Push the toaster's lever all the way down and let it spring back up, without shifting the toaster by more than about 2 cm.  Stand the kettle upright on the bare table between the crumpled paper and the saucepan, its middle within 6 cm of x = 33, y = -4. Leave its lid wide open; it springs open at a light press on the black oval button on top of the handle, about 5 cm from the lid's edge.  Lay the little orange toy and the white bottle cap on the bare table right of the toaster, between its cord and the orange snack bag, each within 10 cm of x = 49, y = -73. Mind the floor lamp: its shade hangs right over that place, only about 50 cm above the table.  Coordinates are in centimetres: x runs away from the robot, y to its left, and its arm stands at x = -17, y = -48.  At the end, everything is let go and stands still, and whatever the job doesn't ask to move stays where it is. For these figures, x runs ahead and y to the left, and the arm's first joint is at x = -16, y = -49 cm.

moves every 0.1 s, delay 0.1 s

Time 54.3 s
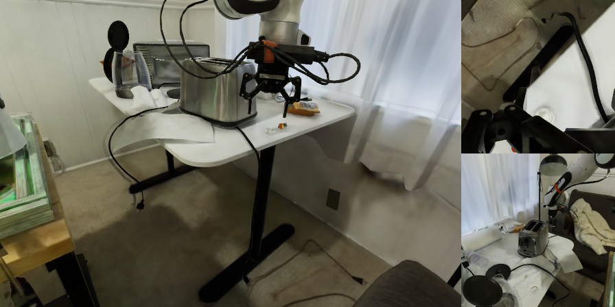C529 R526554394498600499401498514088e433421372

R494495501
R495496501
R496498501
hold
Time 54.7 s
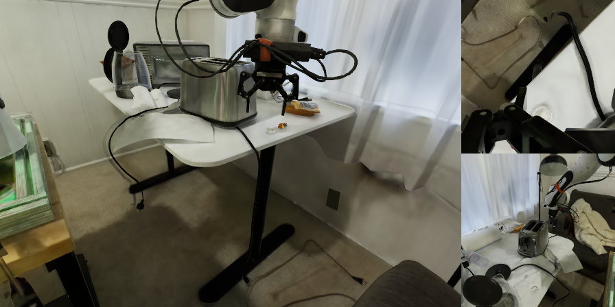C529 R525553394500600500401500513088e431419371

hold
R502502501
R502502501
R503502501
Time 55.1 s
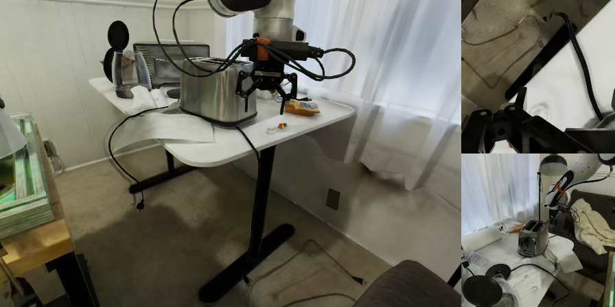C529 R524553394500600500401500514088e430419371

R503502501
R503502501
R503502501
R503502501
R503502501
R503501500
R503502500
R502502500
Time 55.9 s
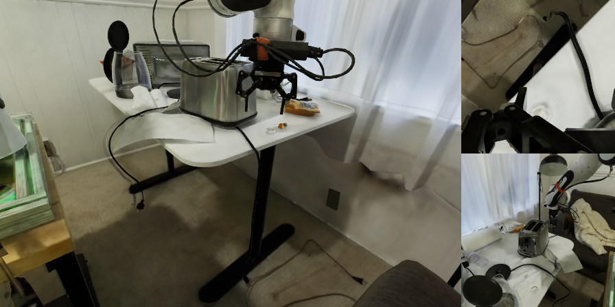C529 R524553394500600500401500514088e431419371

R502502500
hold
hold
hold
